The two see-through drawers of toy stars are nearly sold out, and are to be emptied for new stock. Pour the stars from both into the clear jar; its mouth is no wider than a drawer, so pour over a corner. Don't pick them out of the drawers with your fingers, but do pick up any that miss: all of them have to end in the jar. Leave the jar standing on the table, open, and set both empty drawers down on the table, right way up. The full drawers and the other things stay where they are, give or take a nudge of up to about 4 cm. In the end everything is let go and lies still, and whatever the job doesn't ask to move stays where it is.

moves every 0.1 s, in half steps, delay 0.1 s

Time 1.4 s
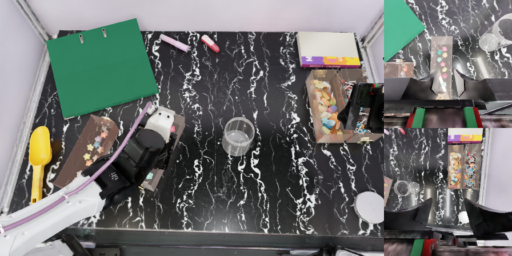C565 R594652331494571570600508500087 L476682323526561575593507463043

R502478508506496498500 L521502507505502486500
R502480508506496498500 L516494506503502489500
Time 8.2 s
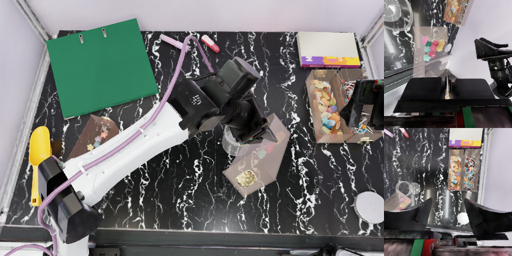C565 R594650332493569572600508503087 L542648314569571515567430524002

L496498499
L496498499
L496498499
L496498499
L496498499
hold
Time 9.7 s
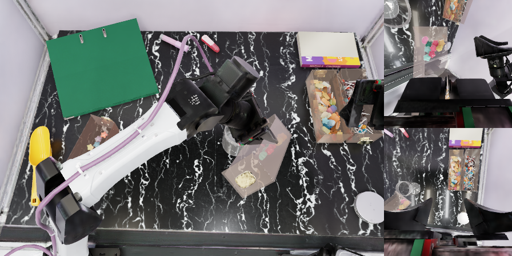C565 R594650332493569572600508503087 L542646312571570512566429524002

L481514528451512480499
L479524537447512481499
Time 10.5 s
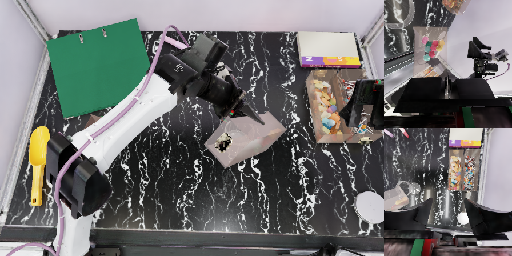C565 R594650332493569572600508503087 L536647323581557487556430545002

L493516512463512487499
L494516516463510487499
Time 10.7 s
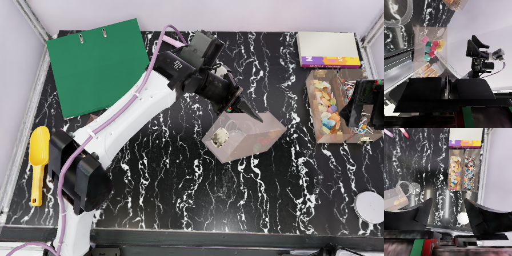C565 R594650332493569572600508503087 L535646324583553483554431548002

L492516517463510487499
L490516515461510486499
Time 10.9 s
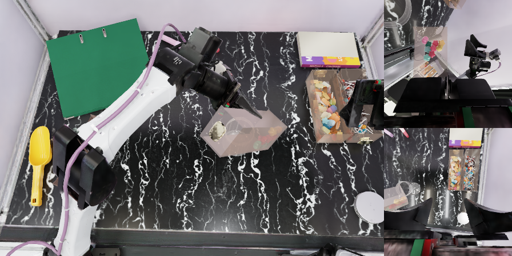C565 R594650332493569572600508503087 L534646326584550480553432551002

L490514515463510485499
L490512515462510483499
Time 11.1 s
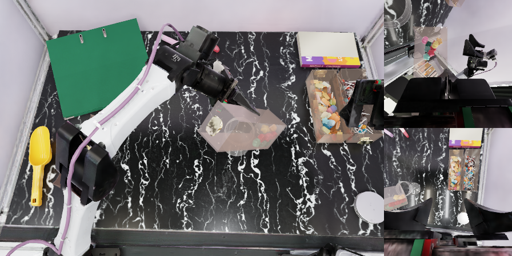C565 R594650332493569572600508503087 L533647328585546477551433554002

L488512516462510483499
L486510518462508481499
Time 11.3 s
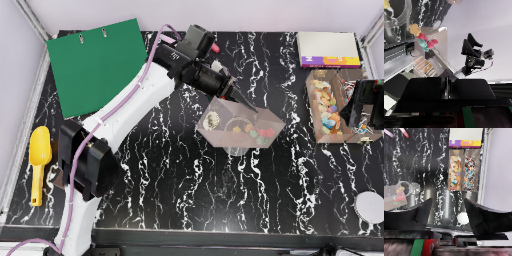C565 R594650332493569572600508503087 L533647330587543474550434557002

L485514521461508479499
L484516525461508479499
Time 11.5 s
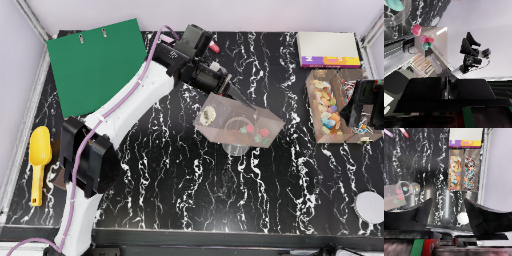C565 R594650332493569572600508503087 L532647331587539471548436560002

L485528523462508481499
L485542521461506486499
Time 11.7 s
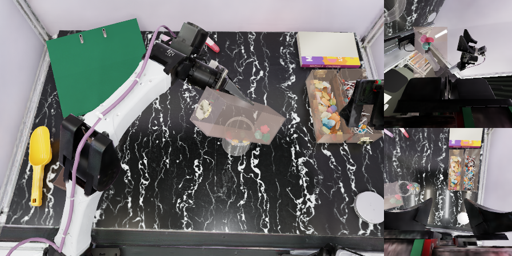C565 R594650332493569572600508503087 L530645333589532469545437563002

L489542513466506491499
L493536506473506493499
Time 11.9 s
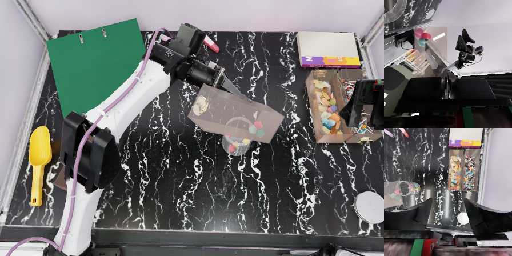C565 R594650332493569572600508503087 L529646335590528468543439567002

L496526501480508495499
L498528499482508496499
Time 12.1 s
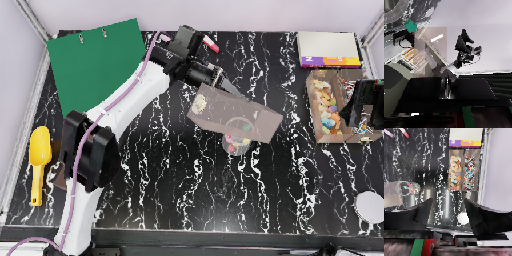C565 R594650332493569572600508503087 L529647336591527467542440568002

L496530499483506498499
L496530501483506498499
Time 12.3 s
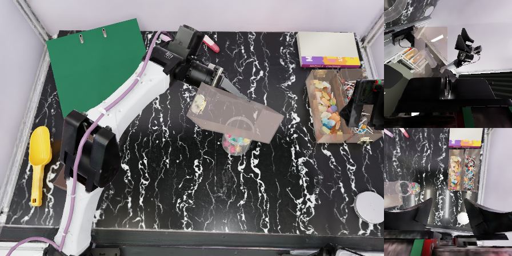C565 R594650332493569572600508503087 L529646336591526467542440568002

L496526501485504498499
L496518499489504499499
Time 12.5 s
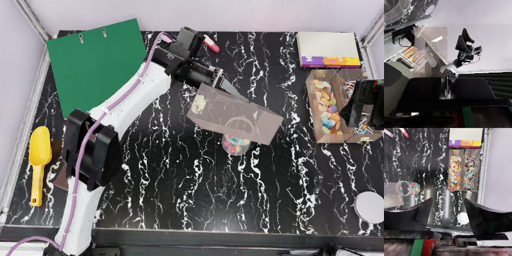C565 R594650332493569572600508503087 L529648336590524464543442570002

L498508499494502500499
hold
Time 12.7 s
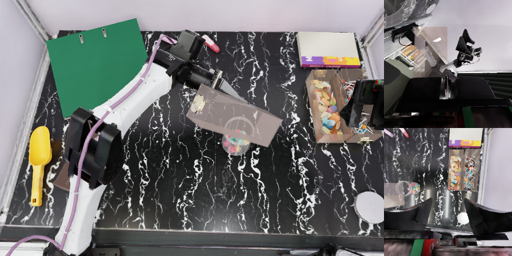C565 R594650332493569572600508503087 L529650336590523463543444571002

hold
hold
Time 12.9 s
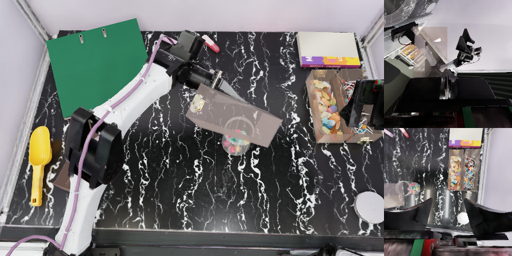C565 R594650332493569572600508503087 L529650336590522463543444571002

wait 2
L495496495502498506499
L492492492503498512499
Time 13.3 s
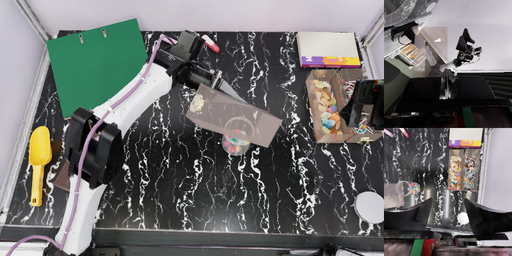C565 R594650332493569572600508503087 L529650336590522462543445571002

L477476490522494519499
L463456493542490524499
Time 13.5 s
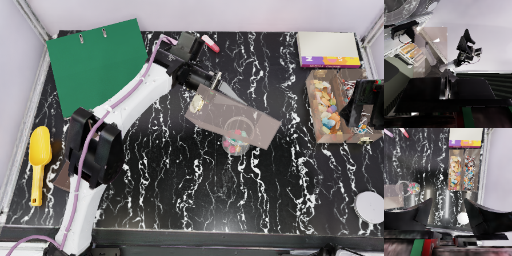C565 R594650332493569572600508503087 L528650335590522462544447572002

L442456491565488532499
L421454482579486539499
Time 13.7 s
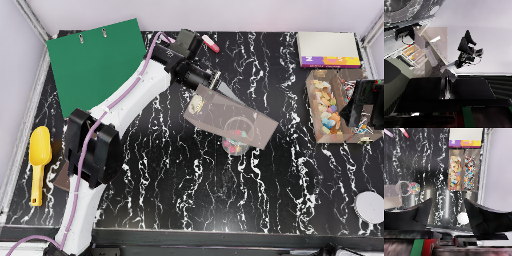C565 R594650332493569572600508503087 L526650334589530464547446570002

L406460476591490544499
L402474475594492547499
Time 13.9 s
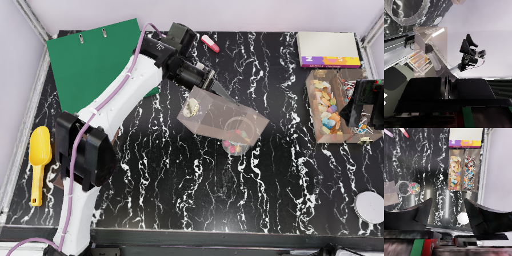C565 R594650332493569572600508503087 L521647334587541472549439562002

L404508483593496551499
L408540496590498556499
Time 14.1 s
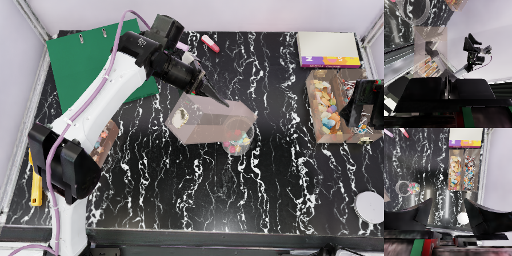C565 R594650332493569572600508503087 L515642330583553483554432549002

L412560512590500558499
L416562521593502560499
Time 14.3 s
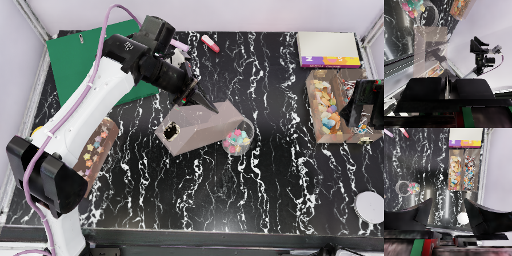C565 R594650332493569572600508503087 L509645328577564493562431537002

L421560530596504557499
L429552538602508555499
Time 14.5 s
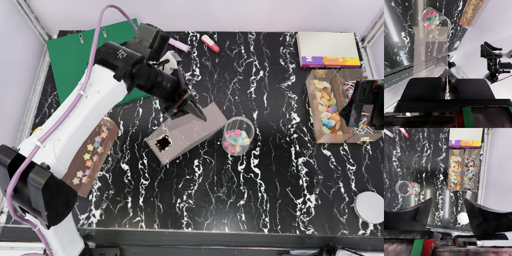C565 R594650332493569572600508503087 L502651327567574502571435527002

L439550543605512552499
L444550553607512552499
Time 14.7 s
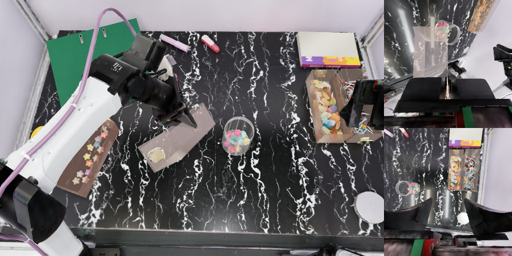C565 R594650332493569572600508503087 L497657326558581513580441513002

L448550562609512549499
L451544571610510547499
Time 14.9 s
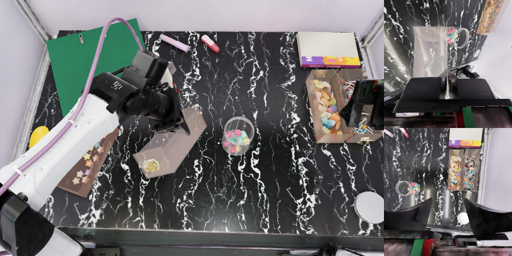C565 R594650332493569572600508503087 L493663324549583525586450498002

L459538578613510542499
L464528582616510539499
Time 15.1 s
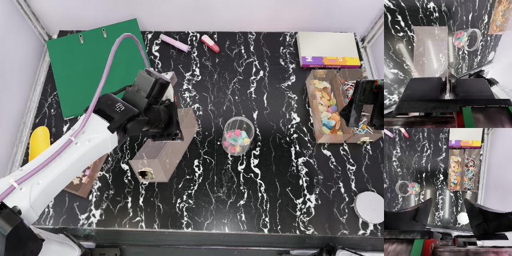C565 R594650332493569572600508503087 L490669324543584533590458488002

L466536573611510536499
L466542567606508533499
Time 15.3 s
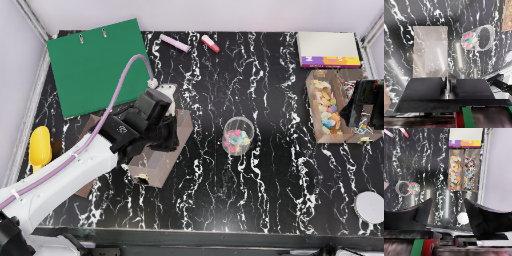C565 R594650332493569572600508503087 L486680324537579548592474472002

L470544558590504525499
L475542554576500519499
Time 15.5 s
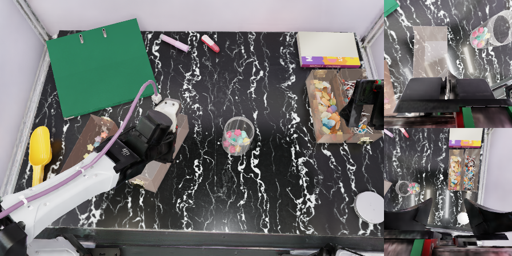C565 R594650332493569572600508503087 L482690323533575558592488463002

L489516557561496510499
L491514552545492506499
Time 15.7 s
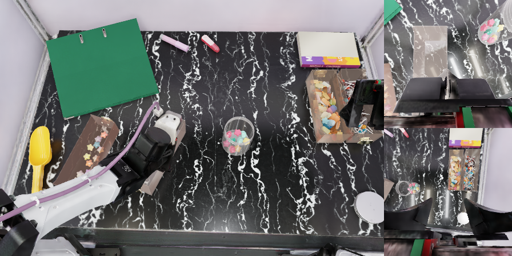C565 R594650332493569572600508503087 L481695323532570563591495459002

L493506541533490506499
L490504532524490504499
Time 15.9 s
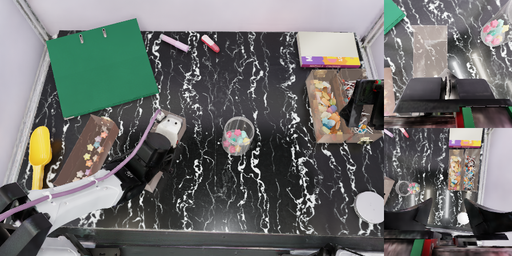C565 R594650332493569572600508503087 L481698325532564570591501458002

L488498524518490505514
L484496519514490507511
